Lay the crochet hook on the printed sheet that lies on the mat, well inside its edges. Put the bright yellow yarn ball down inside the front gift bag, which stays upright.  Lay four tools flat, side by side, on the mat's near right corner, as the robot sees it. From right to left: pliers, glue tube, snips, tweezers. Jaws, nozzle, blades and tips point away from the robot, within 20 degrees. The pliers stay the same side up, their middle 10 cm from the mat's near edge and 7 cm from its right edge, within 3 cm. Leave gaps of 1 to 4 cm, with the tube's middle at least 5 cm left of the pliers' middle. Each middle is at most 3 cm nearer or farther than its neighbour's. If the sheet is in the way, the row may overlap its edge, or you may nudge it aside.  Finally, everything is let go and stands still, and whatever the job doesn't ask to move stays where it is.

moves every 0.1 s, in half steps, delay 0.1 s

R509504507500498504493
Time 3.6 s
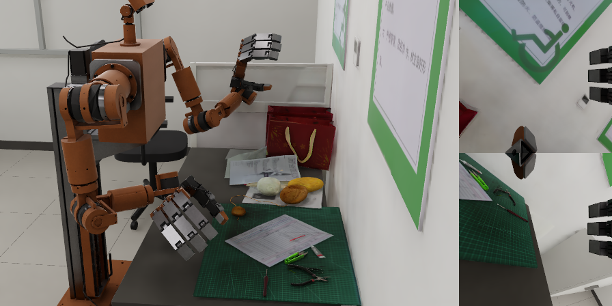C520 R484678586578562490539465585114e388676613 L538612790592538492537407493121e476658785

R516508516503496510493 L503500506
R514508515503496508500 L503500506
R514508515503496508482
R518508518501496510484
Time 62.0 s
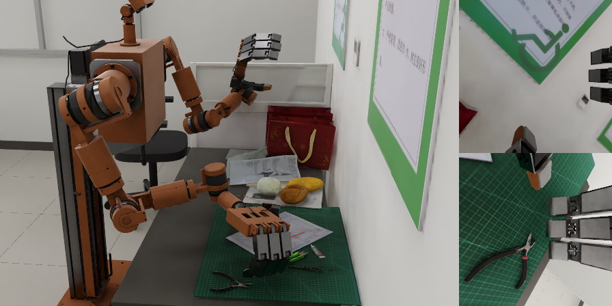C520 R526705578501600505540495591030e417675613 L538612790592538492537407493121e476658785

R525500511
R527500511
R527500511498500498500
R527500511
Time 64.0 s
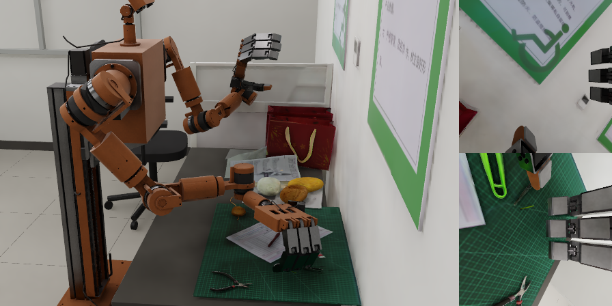C520 R546706587503600502539497592030e439667618 L538612790592538492537407493121e476658785

R506500503e511496491
R506500503498500498500e513496491
R508500501
R506500501
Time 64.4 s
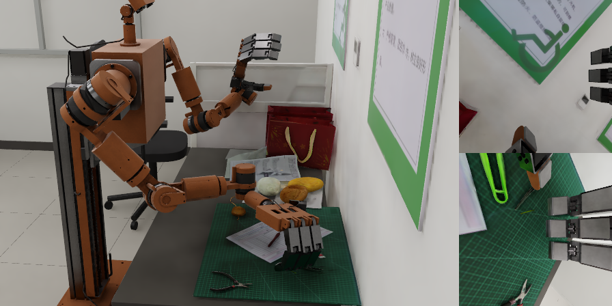C520 R548707588504600501539497592030e441666618 L538612790592538492537407493121e476658785

R506500503
R504500504
R504500502
R504500502
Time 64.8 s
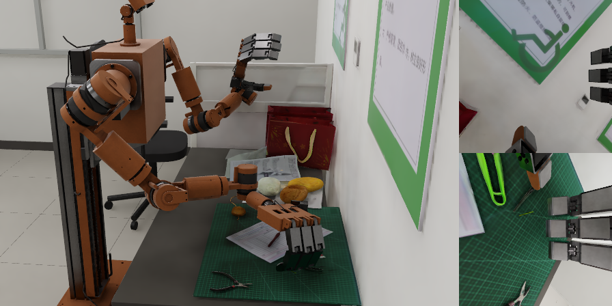C520 R549707588504600501539498592030e442665618 L538612790592538492537407493121e476658785

R506500501
R506500501
R504500502e509498491
R504500504e509498489
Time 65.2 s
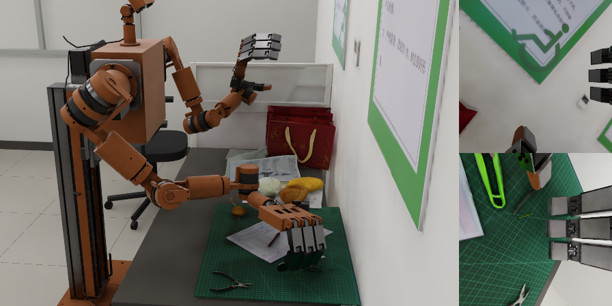C520 R550707589504600501539497592030e444665618 L538612790592538492537407493121e476658785

R506500503
R504500502
hold
hold
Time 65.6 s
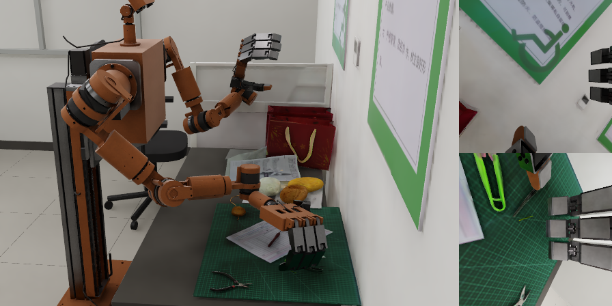C520 R551707589504600501539498592030e445664618 L538612790592538492537407493121e476658785

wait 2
R500504502500498500500
R498510504498496500500
R496512504
R496510504500496500500
R496508504
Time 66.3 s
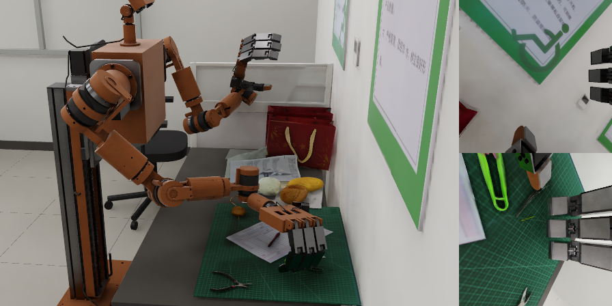C520 R550709590504600500538498593030e444665618 L538612790592538492537407493121e476658785

R497508506
R498508502500498500500
R498508502
R498508502500498500500
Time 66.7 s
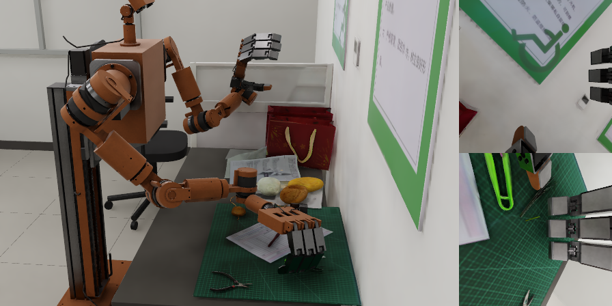C520 R550710591504600501536498593030e443665617 L538612790592538492537407493121e476658785

R498504502e501502488
R498504502498498500500e501502488
R500504500
R500504500
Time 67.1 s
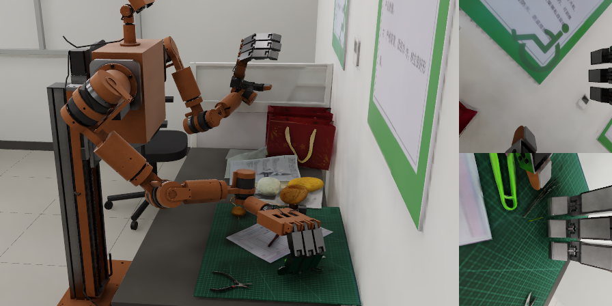C520 R550711592504600500535498594030e443666616 L538612790592538492537407493121e476658785

R500504500
R500504500
R500506500
R500506500
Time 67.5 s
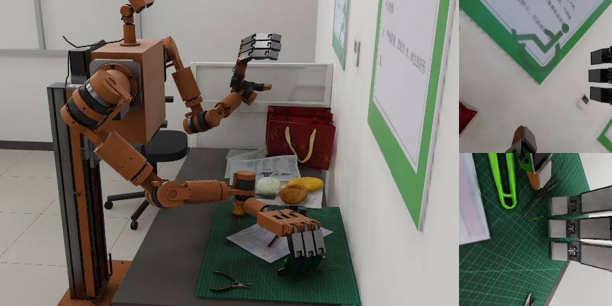C520 R550712591504600500535499594030e443666616 L538612790592538492537407493121e476658785

R500504500
R500504500
R500506500
R500504500
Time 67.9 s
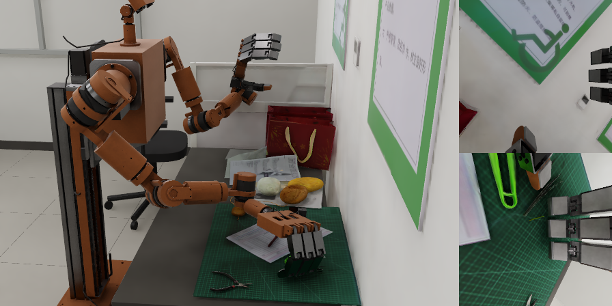C520 R550713591504600500535499594030e443666616 L538612790592538492537407493121e476658785

hold
hold
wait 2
R500502498504500502500
R500504498508500501500
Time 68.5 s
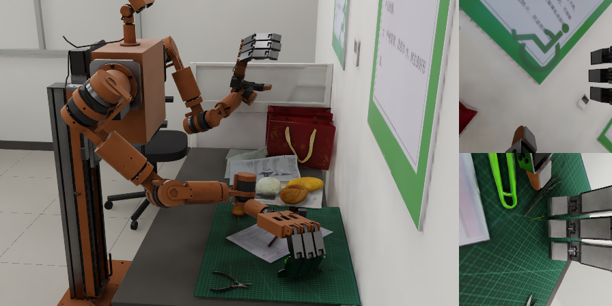C520 R550713591504600500535499594030e443666616 L538612790592538492537407493121e476658785

R500506498510500499500
R500506498510500499500
R500506498510500499491
R500506498510500499491
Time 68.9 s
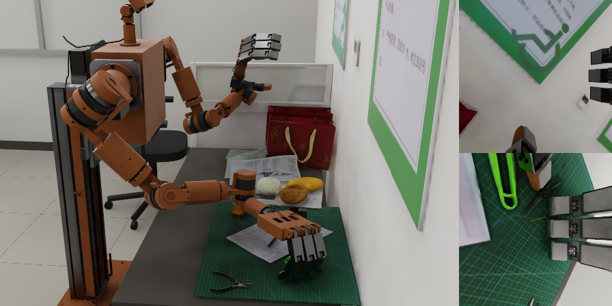C520 R550714591505600507534492594024e442666615 L538612790592538492537407493121e476658785

R498506496510500501500
R498506496508500501500
R498504496
hold
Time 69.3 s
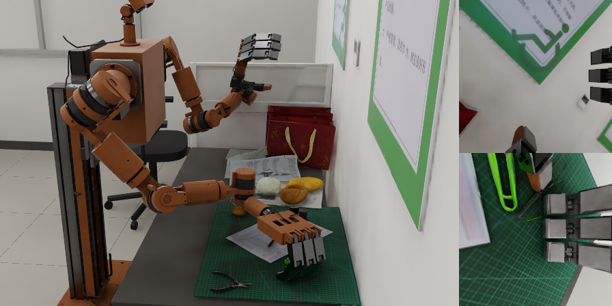C520 R550714591506599513534486593020e441667613 L538612790592538492537407493121e476658785

R498502498500500500492
R498502498500500500492
hold
hold
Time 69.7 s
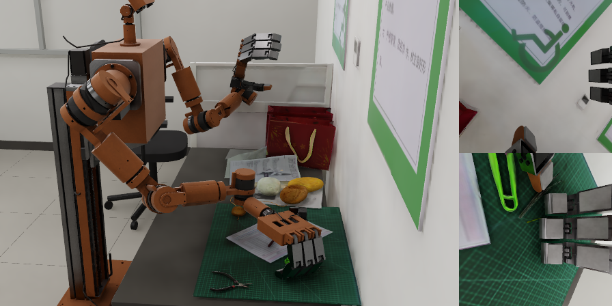C520 R550715592507599513533485593013e441667613 L538612790592538492537407493121e476658785

hold
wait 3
R498498498
R498496498
R498496496
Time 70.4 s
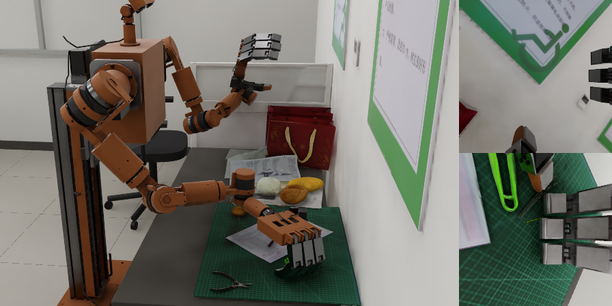C520 R550715591506599513533485593012e441667613 L538612790592538492537407493121e476658785

R500494498
R498484498
R496474500
R494470501
